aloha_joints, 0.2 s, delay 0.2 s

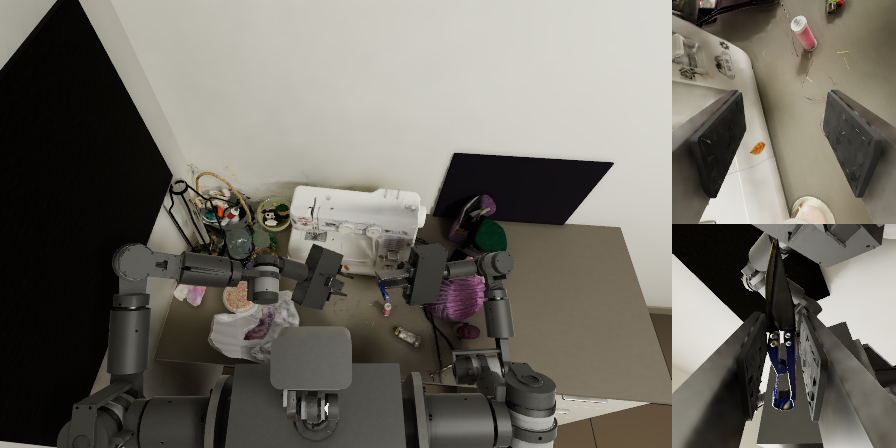R joints 131 -85 85 72 114 -95 -129, 332 -154 287, -24 94 22, -50 8 -86, 17. L joints -27 91 33 -97 -107 18 32, 379 -60 159, 15 -62 -77, -81 38 -46, 44. Camera -88 -33 1230, 53 0 -85, -1 -100 0
[-0.470, 1.588, 0.578, -1.691, -1.871, 0.314, 0.554, 0.51, 2.278, -1.483, 1.479, 1.248, 1.991, -1.659, -2.247, 0.20]

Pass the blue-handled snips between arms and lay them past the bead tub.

[-0.526, 1.613, 0.743, -1.761, -1.778, -0.075, 0.552, 0.51, 2.278, -1.483, 1.479, 1.248, 1.991, -1.659, -2.247, 0.00]
